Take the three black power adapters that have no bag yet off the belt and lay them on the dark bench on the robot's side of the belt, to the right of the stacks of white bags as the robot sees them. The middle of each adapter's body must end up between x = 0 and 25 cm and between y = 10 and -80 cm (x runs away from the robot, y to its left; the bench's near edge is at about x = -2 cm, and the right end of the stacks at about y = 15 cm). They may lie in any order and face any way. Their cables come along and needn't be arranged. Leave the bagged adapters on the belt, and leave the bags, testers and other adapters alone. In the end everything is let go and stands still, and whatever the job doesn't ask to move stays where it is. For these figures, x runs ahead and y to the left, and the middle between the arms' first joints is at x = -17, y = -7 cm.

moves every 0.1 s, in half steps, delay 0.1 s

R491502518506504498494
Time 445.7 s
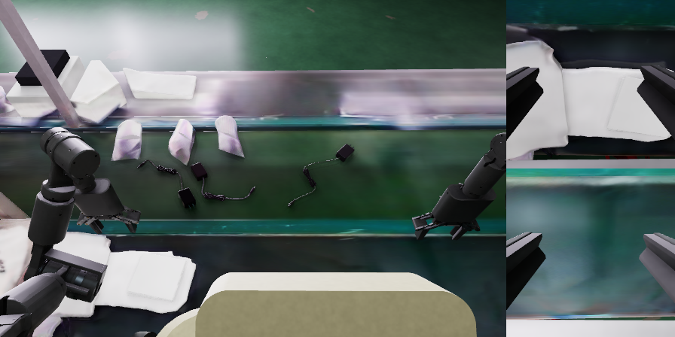C551 R620700348502600496600498498078e644662308 L408699354500600497600500502077e391664314

R477504538512504499494
R463506567519508499495
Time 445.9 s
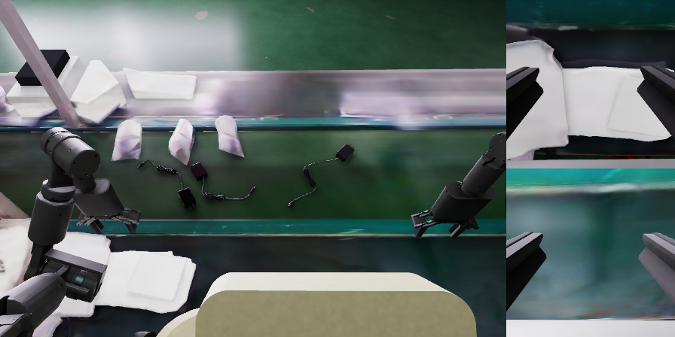C551 R619700351502600500600498495075e643662309 L408699354500600497600501502077e391664314

R452508589525514497500e480494514
R446508601531514496500e473496514
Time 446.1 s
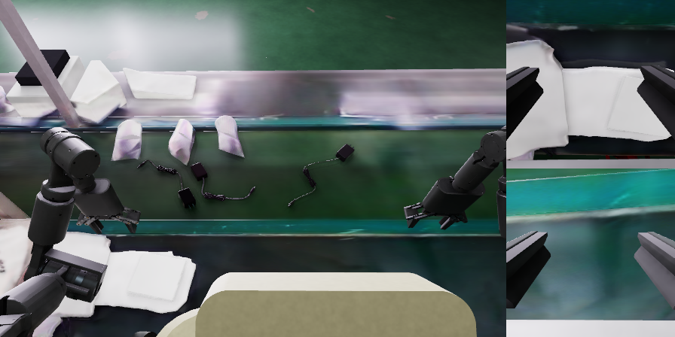C551 R616700360504600508599497490072e640662310 L408699354500600497600501502077e391664314

R444506609534514496500
R441508611532516497500
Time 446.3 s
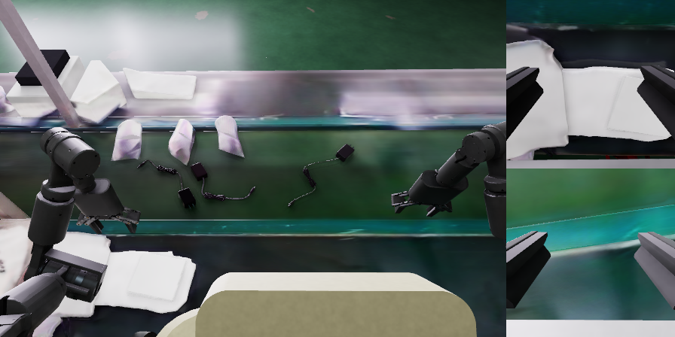C551 R610701372506598521598497483072e637661312 L408699354500600497600501502077e391664314

R441508611534516496500
R440508610534516496500
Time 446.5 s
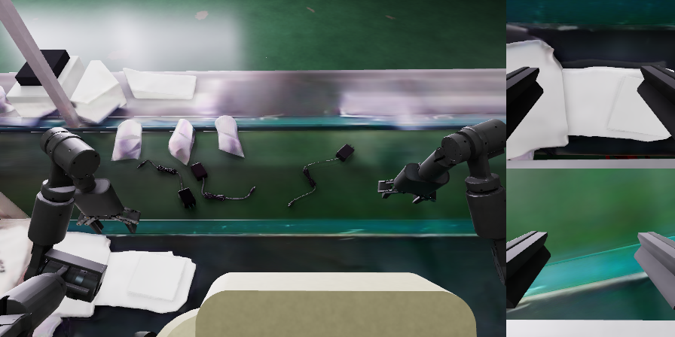C551 R605701384510594532597498475072e631662313 L408699354500600497600501502077e391664314

R440508610534516496500
R440506610534516496500
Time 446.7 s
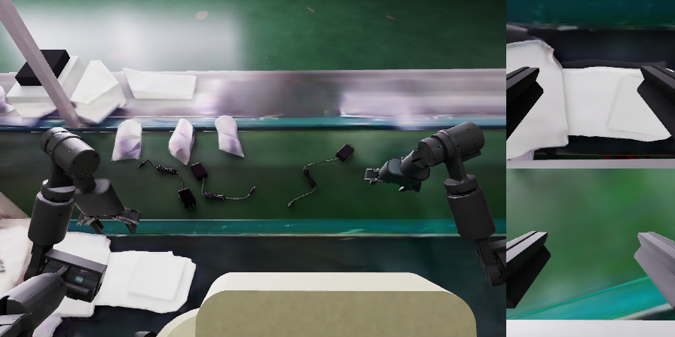C551 R599702397514589544595501468072e624664314 L408699354500600497600501502077e391664314

R439508608533514494500
R439506605531514496500
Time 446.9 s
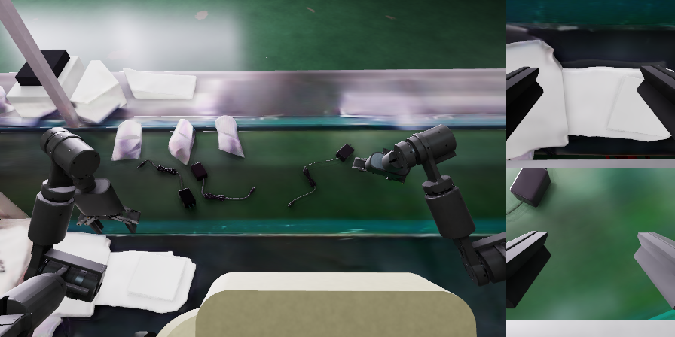C551 R594703409519582554592504461072e617664315 L408699354500600497600501502077e391664314

R441506604531514496500
R448506587525512497500
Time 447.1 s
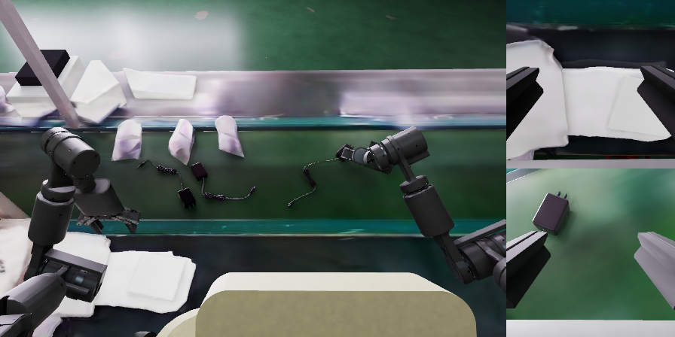C551 R589703421525575562589507456072e608663316 L408699354500600497600501502077e391664314

R454504571518508497500
R465502548509502499500
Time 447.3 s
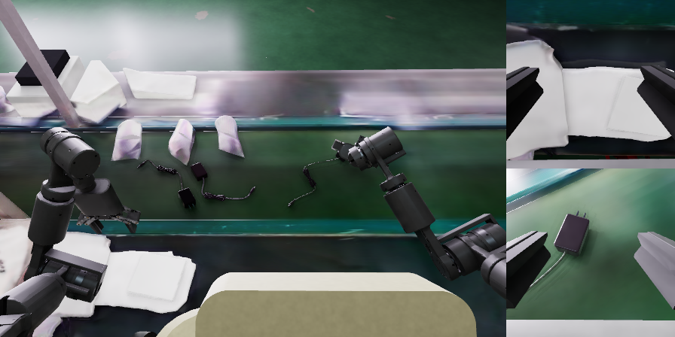C551 R584704430529569567587510452072e601660317 L408699354500600497600501502077e391664314

R474504530
R483502514
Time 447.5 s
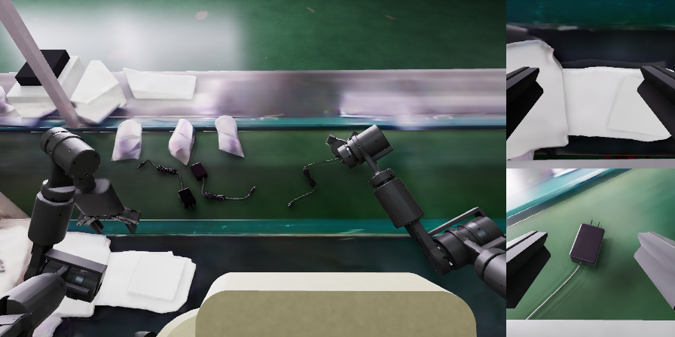C551 R581704435529567568587511452072e597657319 L408699354500600497600501502077e391664314

R488502501
R492504498
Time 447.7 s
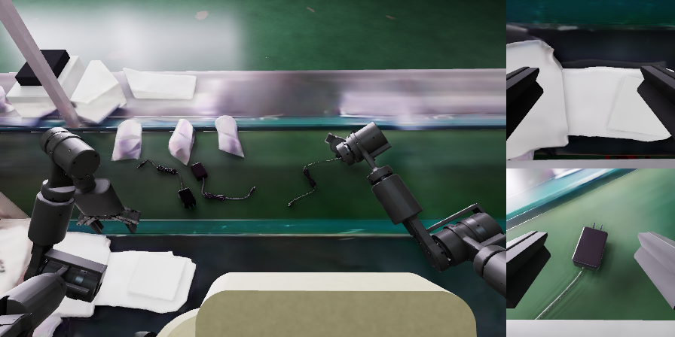C551 R581704436529567568587511452072e595655319 L408699354500600497600501502077e391664314

R493504497
R493504497
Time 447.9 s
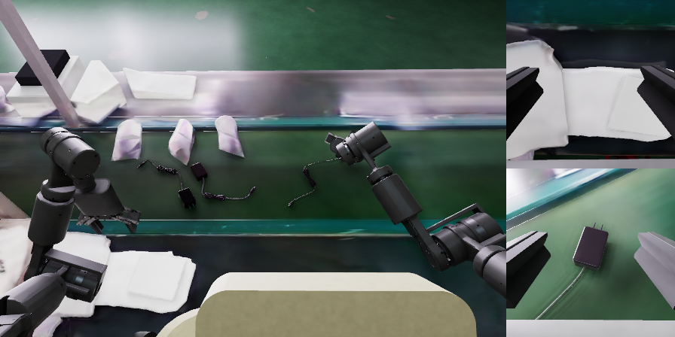C551 R581704436529567568587511452072e595655319 L408699354500600497600500502077e391664314

R496504498
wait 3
R501516509
R503532515
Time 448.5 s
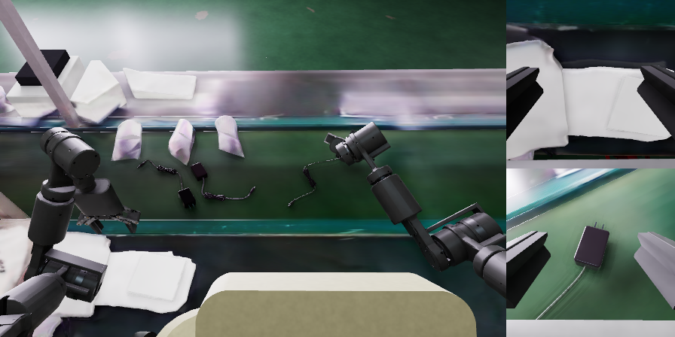C551 R580704436529567568587511452072e595655319 L408699354500600497600500502077e391664314

R508546521
R508556526
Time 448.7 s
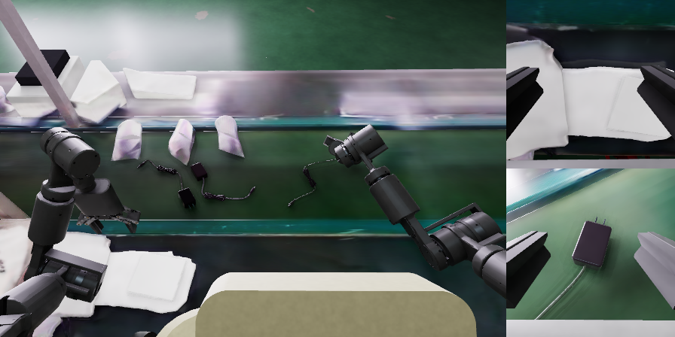C551 R581709438529567568587511453072e594654320 L408699354500600497600500502077e391664314

R506548523
R505540521
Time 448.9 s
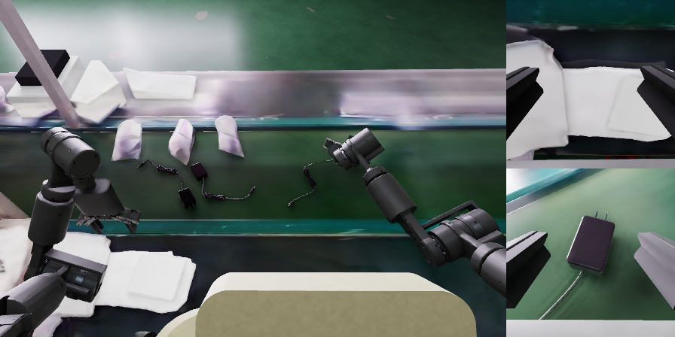C551 R582715441529567568587511452072e592652321 L408699354500600497600500502077e391664314

R501526516
R501512512
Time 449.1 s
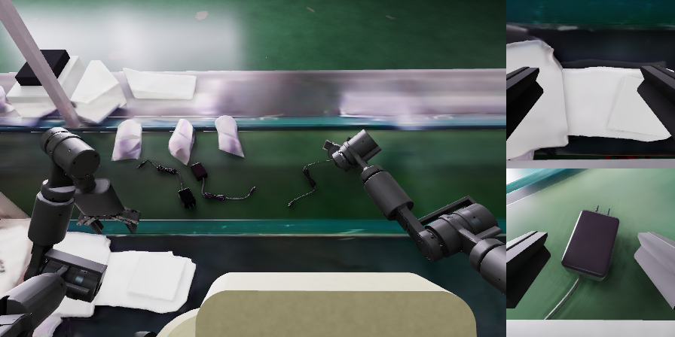C551 R582719443529567568587510452072e590649322 L408699354500600497600500502077e391664314

R502508506502500499460
R499502503502500499460
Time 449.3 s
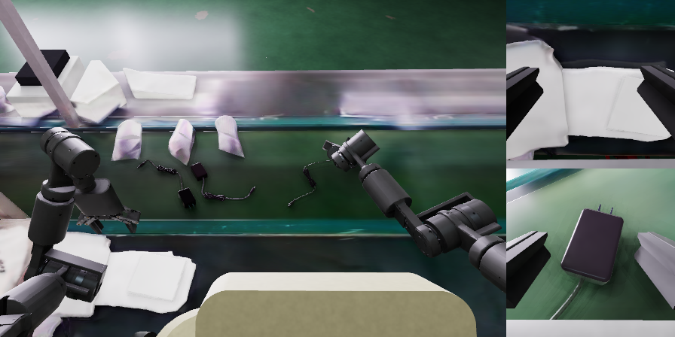C551 R582720444529567568587511452067e589646323 L408699354500600497600500502077e391664314

R498500501499498498460
R500500500500500500460
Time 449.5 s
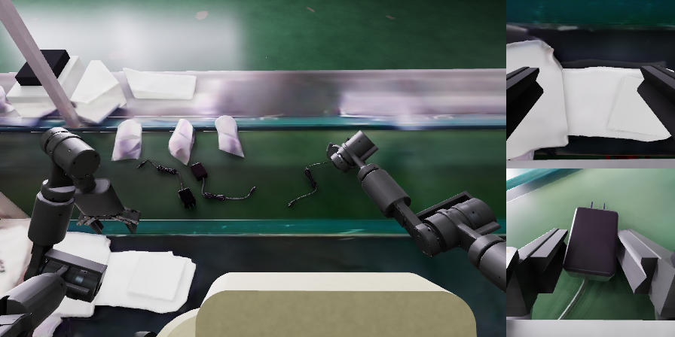C551 R583721444529567568587510453041e588646323 L408699354500600497600500502077e391664314

R500500500500500500462
R500498500500500500462
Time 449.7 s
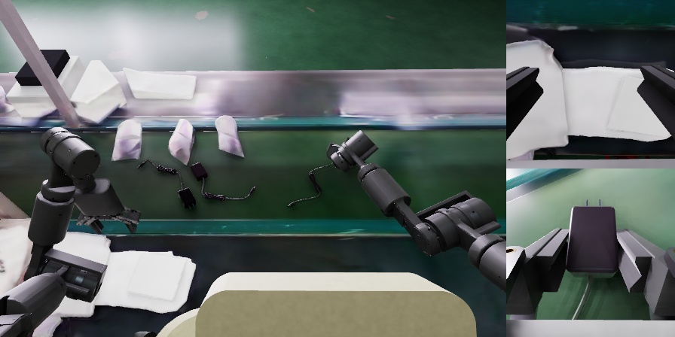C551 R582721444529567568587510453038e588645323 L408699354500600497600500502077e391664314

R500498500500500500462
R502482499
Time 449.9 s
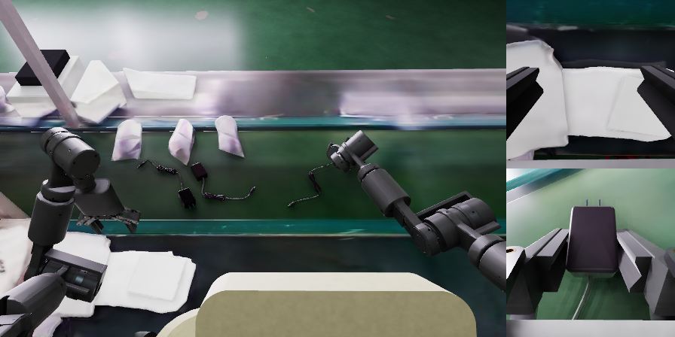C551 R582720444529567569587511453038e588646323 L408699354500600497600500502077e391664314

R501460497
R506442484
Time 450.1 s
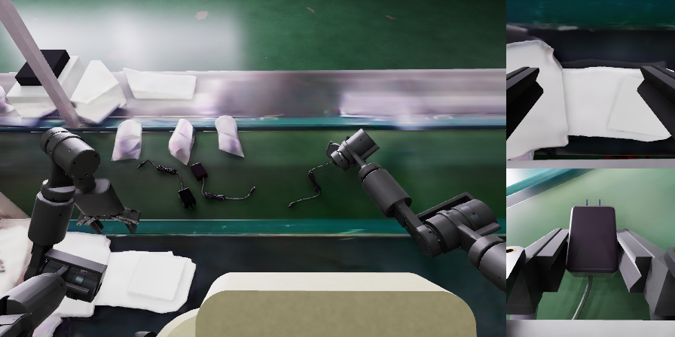C551 R582717444529567569588511453038e590647323 L408699354500600497600500502077e391664314

R514430471
R514452468
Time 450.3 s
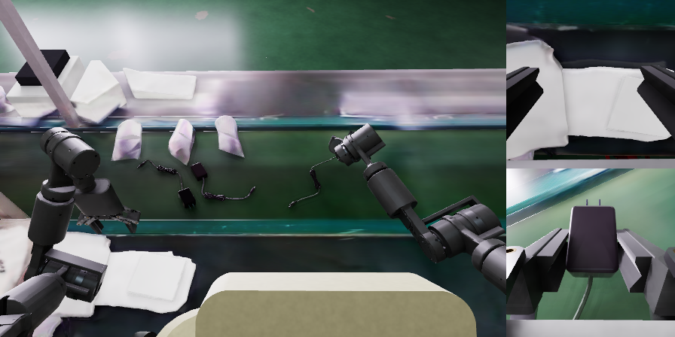C551 R583709442529566569588511453038e593651322 L408699354500600497600500502077e391664314

R514474471
R507488485
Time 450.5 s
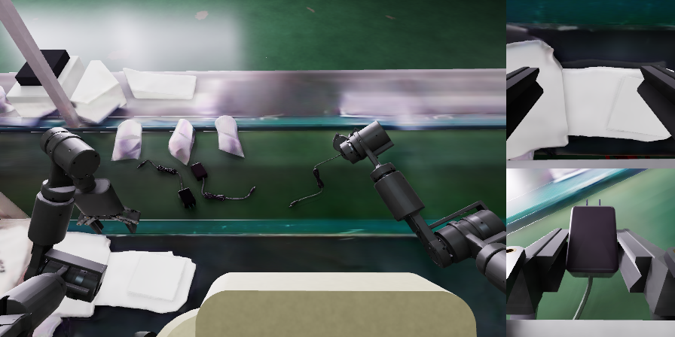C551 R584705439529566569587511453038e597654320 L408699354500600497600500502077e391664314

R502498496
hold
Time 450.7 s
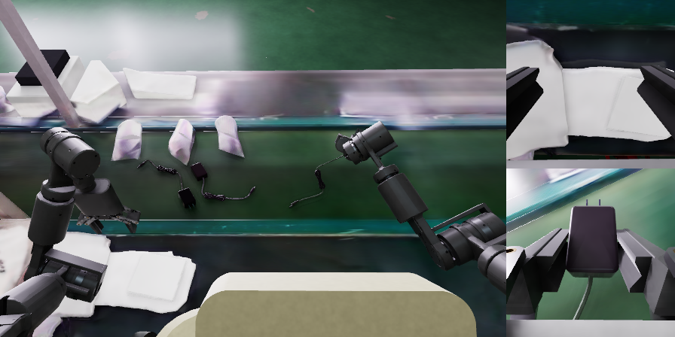C551 R585704438529567569587511452038e598656320 L408699354500600497600500502077e391664314

hold
hold
